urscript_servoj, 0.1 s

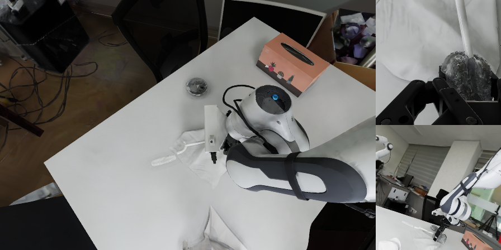R joints 30 48 -15 -109 30 164 121, 635 137 55, 18 1 -98, 77 -62 14, 51. Camera 497 403 722, 35 -27 -89, -61 -79 0
servoj([0.5216, 0.8293, -0.2562, -1.9074, 0.5242, 2.8660, 2.1105])
rq_move(107)

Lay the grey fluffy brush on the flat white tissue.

servoj([0.5136, 0.8762, -0.2271, -1.9248, 0.5589, 2.9591, 2.1094])
rq_move(220)
